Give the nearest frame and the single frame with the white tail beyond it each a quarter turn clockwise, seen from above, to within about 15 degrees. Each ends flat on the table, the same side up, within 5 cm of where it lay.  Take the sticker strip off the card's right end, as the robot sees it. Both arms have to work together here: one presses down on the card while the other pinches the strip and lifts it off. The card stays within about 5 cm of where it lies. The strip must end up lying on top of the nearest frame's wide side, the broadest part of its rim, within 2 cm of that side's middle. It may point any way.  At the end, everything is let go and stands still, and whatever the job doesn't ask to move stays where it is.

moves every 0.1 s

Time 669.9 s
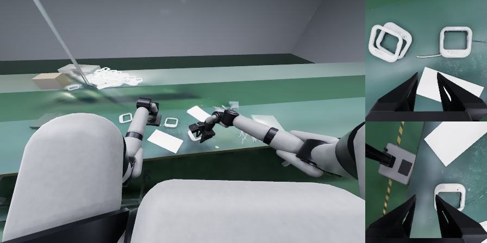C546 R522639350467593486462501592043e590567286 L453638379503593536599501488042e449587285

B520501496
B519501496
B519501496
B519502496
B520502496
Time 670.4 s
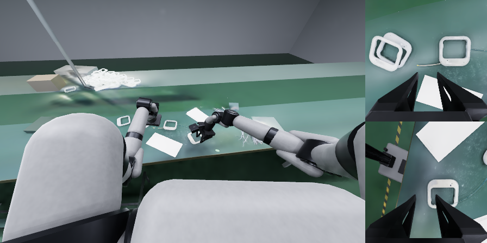C546 R526642352467593486461501592043e594570288 L457641381503593536599501488042e453590287

B520502496
B520501496
B520501496
B515501497
B510500498
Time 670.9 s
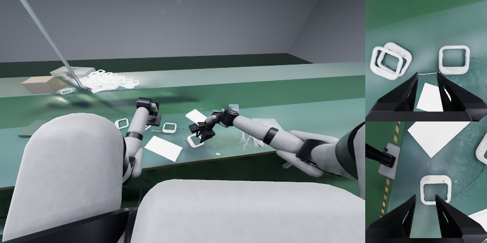C546 R530647351467593486461501592043e598574287 L461645380503593536599501489042e457595286

B505500499
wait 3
R499507494
R499514489501499500500
R499522488501498500500
R500529486
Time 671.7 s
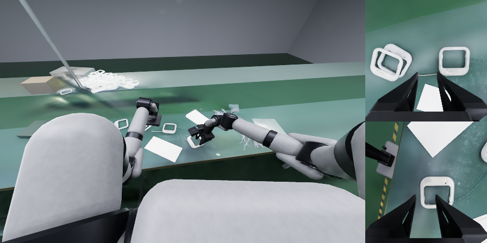C546 R529652349467594487460499591043e598576286 L461645380503593536599501489042e457595286

R501523492
R499516495
R496508498
R497505499
R498504498500499501463
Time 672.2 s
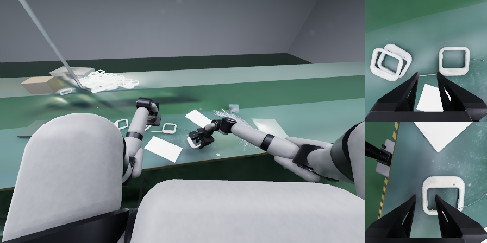C546 R530657348468594486459500591035e597578285 L461645380503593536599501489042e457595286

R498503498500500501463
R499502499500500500479
R499502499
R499502499
R499502499
R500495499
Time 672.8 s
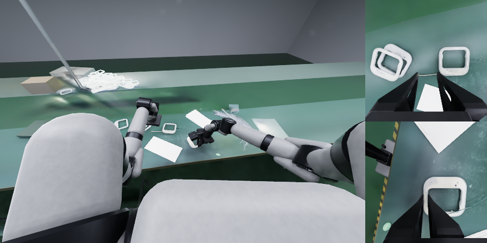C546 R529657347467593486459499591009e597578285 L461645380503593536599501489042e457595286

R500487499
R500484499
R501484499
R502490499
R501495499
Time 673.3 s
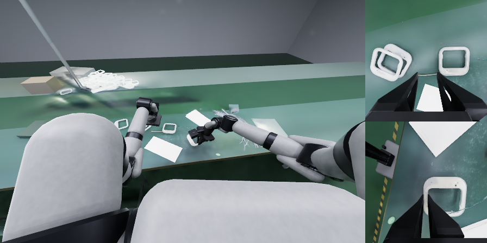C546 R529652348467594487459498591009e598576285 L461645380503593536599501489042e457595286

R501498498
R501498498
R501498498
R501498498
hold
hold
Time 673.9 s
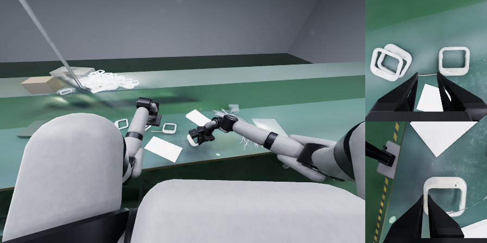C546 R529652347467593486459499591009e598576285 L461645380503593536599501489042e457595286

hold
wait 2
R498500499500505501500
R496500499500510501500
R492501499500521500500
R489504495499531500500
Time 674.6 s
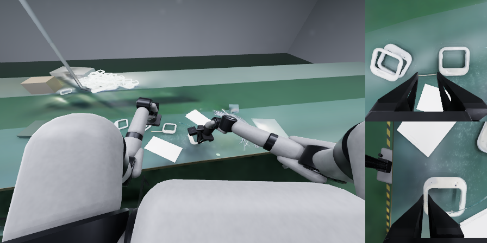C546 R528651348466594494482499598009e598578283 L461645380503593536599501489042e457595286

R484504494500536501500
R483504497500538502500
R479501501500539503500
R480499505500540502500 Le494497500
R480499507501540502500 Le494496500
